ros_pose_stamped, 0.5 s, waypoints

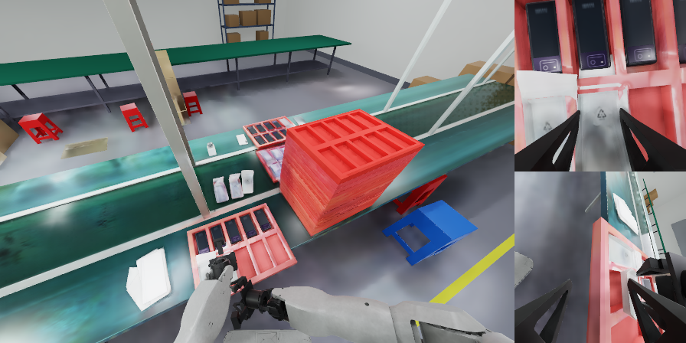R 279 159 33, 18 83 -53, 66 29 69, 86. L 400 204 42, 40 12 -91, 29 -96 0, 59. Base. Camera 158 59 883, 69 0 -72, 0 -100 0
right_pose: {position: {x: 0.2785, y: 0.1587, z: 0.0331}, orientation: {x: -0.357, y: -0.798, z: -0.476, w: 0.100}}
right_gripper: {position: 0.0855}
left_pose: {position: {x: 0.4003, y: 0.2039, z: 0.0420}, orientation: {x: -0.966, y: -0.143, z: -0.214, w: 0.032}}
left_gripper: {position: 0.0595}
base: {forward: 0.0000, left: 0.0000, turn_left: 0.000}

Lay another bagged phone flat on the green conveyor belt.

right_pose: {position: {x: 0.2784, y: 0.1573, z: 0.0338}, orientation: {x: -0.360, y: -0.797, z: -0.474, w: 0.100}}
right_gripper: {position: 0.0863}
left_pose: {position: {x: 0.3961, y: 0.2023, z: 0.0420}, orientation: {x: -0.967, y: -0.142, z: -0.211, w: 0.032}}
left_gripper: {position: 0.0181}
base: {forward: 0.0003, left: 0.0001, turn_left: 0.000}
